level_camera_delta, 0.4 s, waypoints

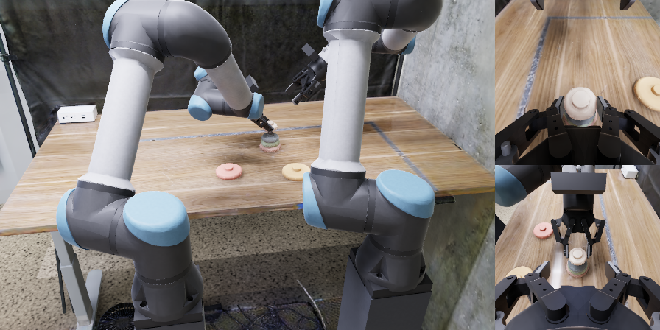R 142 525 1320, -70 71 -10, -15 0 99, 85. L 62 620 1308, 70 71 10, 15 0 -99, 48. Camera 713, -1 51 86, 100 1 0

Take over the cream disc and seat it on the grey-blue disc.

R500500500500500500501 L503521499500500500460
